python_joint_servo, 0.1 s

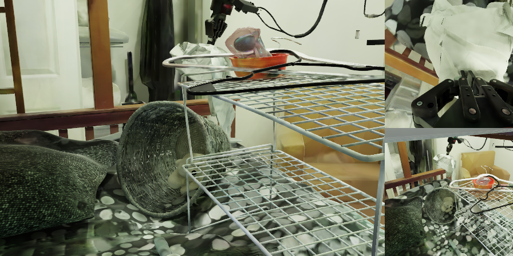R joints -4 21 -8 -86 8 125 -6, 738 -129 398, 29 -1 -96, 16 99 4, 9. Camera 303 1201 426, 35 -91 -23, -94 -35 0
arm.servo_j([-0.068, 0.370, -0.147, -1.495, 0.136, 2.179, -0.104])
arm.gripper.move(0.009)

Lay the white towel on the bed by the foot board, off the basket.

arm.servo_j([-0.085, 0.463, -0.156, -1.471, 0.125, 2.285, -0.121])
arm.gripper.move(0.000)
